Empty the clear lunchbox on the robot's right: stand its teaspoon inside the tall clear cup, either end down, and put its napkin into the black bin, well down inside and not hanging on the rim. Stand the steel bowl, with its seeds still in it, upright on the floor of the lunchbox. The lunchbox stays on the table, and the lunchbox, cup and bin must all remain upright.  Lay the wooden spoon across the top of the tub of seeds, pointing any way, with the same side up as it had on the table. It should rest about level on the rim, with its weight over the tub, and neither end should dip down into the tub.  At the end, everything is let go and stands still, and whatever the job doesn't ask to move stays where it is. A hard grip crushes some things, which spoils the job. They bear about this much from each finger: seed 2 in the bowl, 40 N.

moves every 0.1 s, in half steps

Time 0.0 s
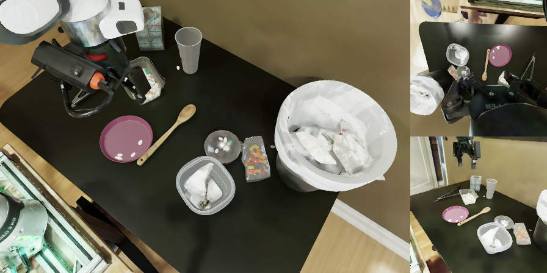C563 R457627340507600494416509553088e367527267

R514514488503498499460
R529528475503494499460
R555554451507488500460
R577574430510484499467
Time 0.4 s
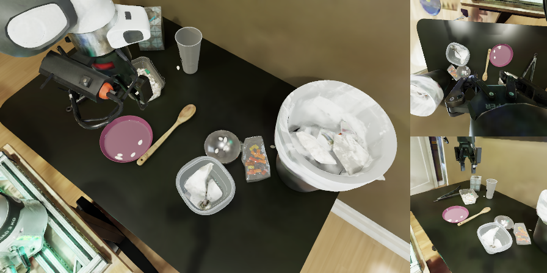C563 R459630338507600496415508551068e367527267

R597592411511480497476
R605604402511478497485
R607612403511478497494
R605618406511476497500
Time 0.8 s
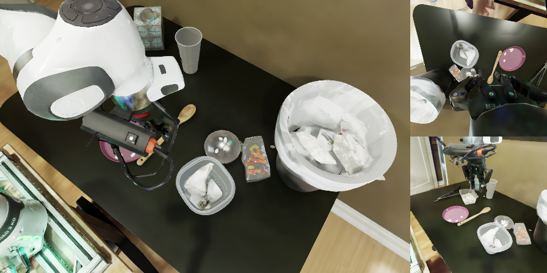C563 R475646323508600504410505543043e377526270

R600624415513476498500
R598630418513476498500
R596638425513476498500
R599642428510476499500
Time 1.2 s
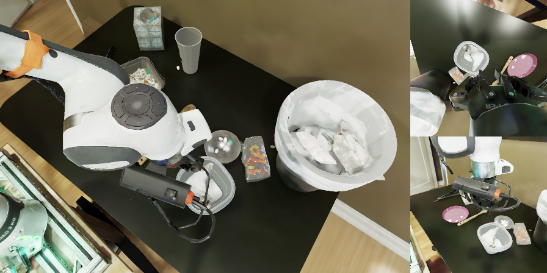C563 R486664310506599515406500533043e393528280

R596638436507476497500
R593636441504476498500
R579614454501480498500
R564592466503484499500
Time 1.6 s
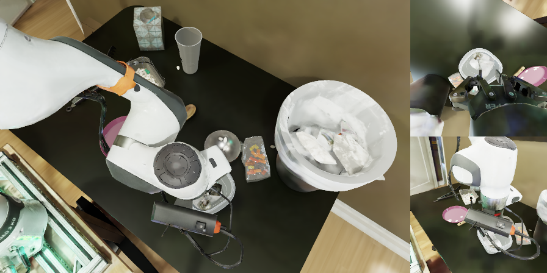C563 R495681302504598519403500525043e410535293

R546554485504490498500
R533526499504494498500
R522504506504496498500
R516494508505498499500
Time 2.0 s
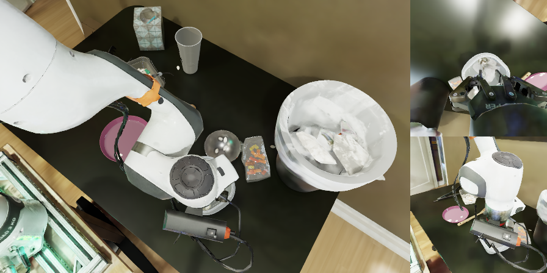C563 R499689300504598518402500522043e418540297

R512492507505498499500
R510494506
R507496504
R503496502
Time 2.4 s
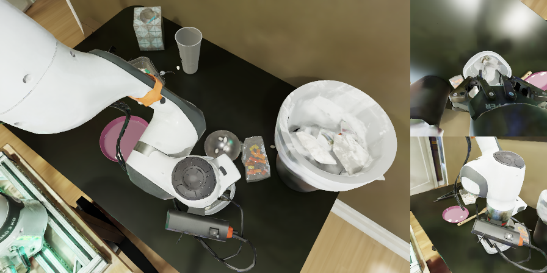C563 R501688300504598519402500521043e418540296

hold
hold
hold
hold
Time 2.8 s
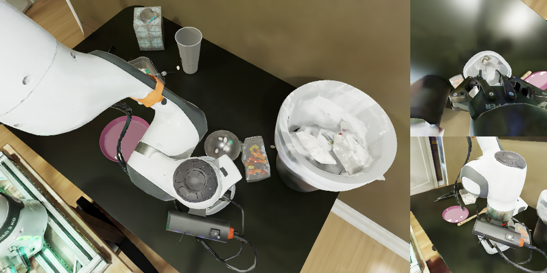C563 R501688300504598520402500521043e418540296

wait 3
R500522496
R503542490
R504560489
R509572485
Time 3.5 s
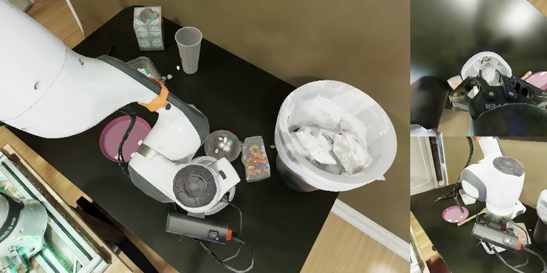C563 R500692301503597523402498521043e421542296

R510572483
R510568483495500497500
R505552480493500496500
R503536476493500496500
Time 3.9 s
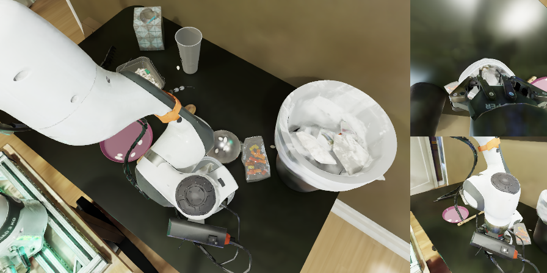C563 R499700299502597522402498521043e426547297

R503520479495500497500
R506510485496500495500
R505506487
R506506490496500495500
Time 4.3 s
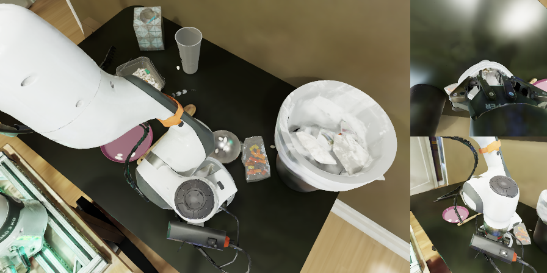C563 R499701298503597522402498521043e427547297

R506506490495500497500
R506506490495500497500
R503506490
R501506494
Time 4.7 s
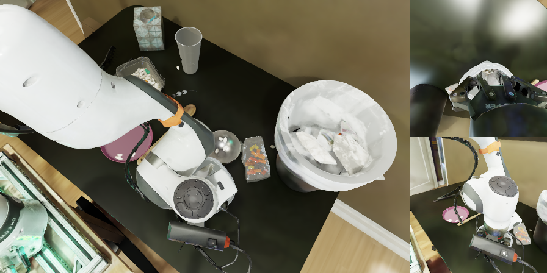C563 R500702297504598521402500521043e428548297

R499504497
hold
hold
hold
hold
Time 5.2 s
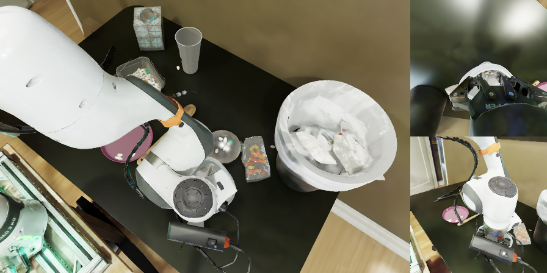C563 R500702297504598520402500521043e428548298

R500498500500500500460
R500498500500500500460
R500498500500500500460
R500498500500500500467
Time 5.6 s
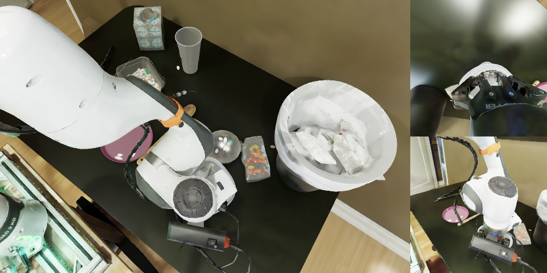C563 R500702297504598520402500521033e428548297

R500498500500500500467
R500498500500500500467
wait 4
R500476504
R502452508
R492408505
R481370500
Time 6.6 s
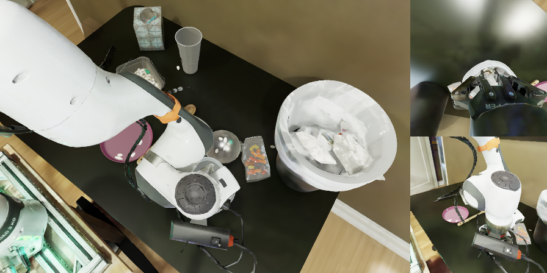C563 R502697296505598519402502519033e424545296

R463338496500516504490
R449320495497528505490
R447338519494544510490
R447384534497540510490
